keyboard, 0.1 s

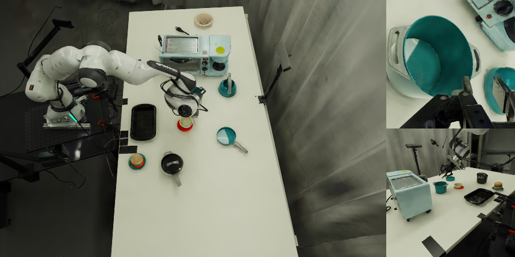R 27 1269 872, 21 65 73, 69 -63 36, 30. Camera 1403, -1 89 45, 100 1 0

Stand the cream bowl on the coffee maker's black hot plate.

> a14 f3 s28 k5 q1 l1 x1
